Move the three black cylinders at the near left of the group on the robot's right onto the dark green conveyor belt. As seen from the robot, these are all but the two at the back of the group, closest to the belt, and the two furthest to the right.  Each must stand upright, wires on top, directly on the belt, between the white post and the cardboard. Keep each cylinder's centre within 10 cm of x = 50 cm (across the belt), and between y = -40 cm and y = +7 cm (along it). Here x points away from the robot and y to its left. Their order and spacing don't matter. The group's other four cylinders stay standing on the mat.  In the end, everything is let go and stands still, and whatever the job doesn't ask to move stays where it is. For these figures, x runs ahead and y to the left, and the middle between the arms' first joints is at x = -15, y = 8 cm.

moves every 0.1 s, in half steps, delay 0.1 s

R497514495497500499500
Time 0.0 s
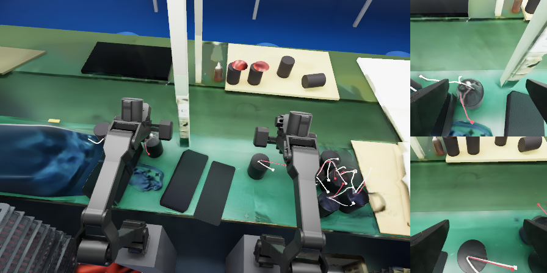C557 R561673364507567574599503489086 L448673375512569571599496487087

R494526487494498501500
R486554473488496503500
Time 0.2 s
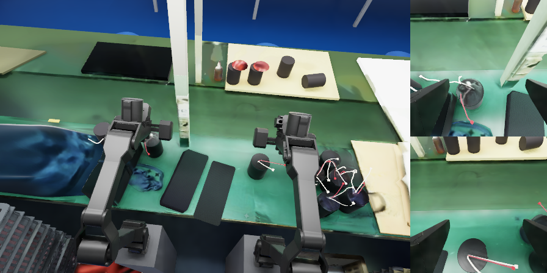C557 R561676363506569572599503490086 L448673375512569571599496487086

R482570464484496501500
R477592455479494501500
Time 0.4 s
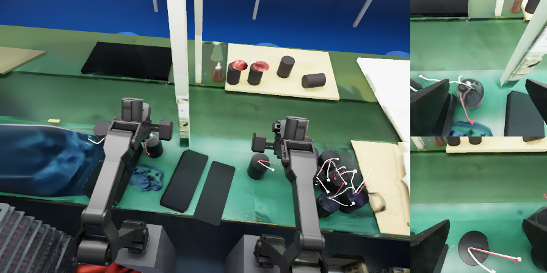C557 R559683360504573568600503491086 L448673375512569571599496487086

R475596452479492501500
R479586459482494502500
